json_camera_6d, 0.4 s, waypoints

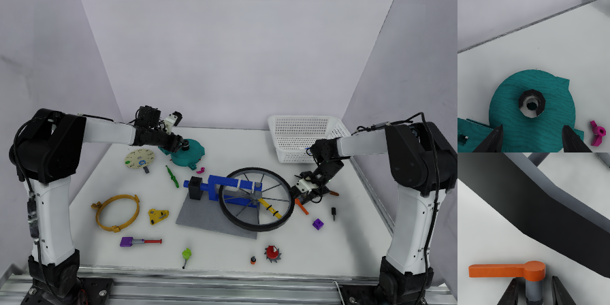R 266 167 803, -42 75 52, -50 -66 56, 32. L -207 -45 885, 39 5 92, 85 37 -38, 50. Camera 666, 2 -75 -66
{"right": {"position": [0.266, 0.167, 0.803], "rotation": [-0.759, 0.027, -0.651, -0.500, -0.665, 0.555], "gripper": 0.032}, "left": {"position": [-0.207, -0.045, 0.885], "rotation": [0.357, -0.929, -0.101, 0.848, 0.367, -0.381], "gripper": 0.050}}

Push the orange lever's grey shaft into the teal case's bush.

{"right": {"position": [0.266, 0.168, 0.803], "rotation": [-0.759, 0.027, -0.651, -0.500, -0.665, 0.555], "gripper": 0.000}, "left": {"position": [-0.207, -0.045, 0.885], "rotation": [0.358, -0.928, -0.102, 0.848, 0.369, -0.382], "gripper": 0.050}}
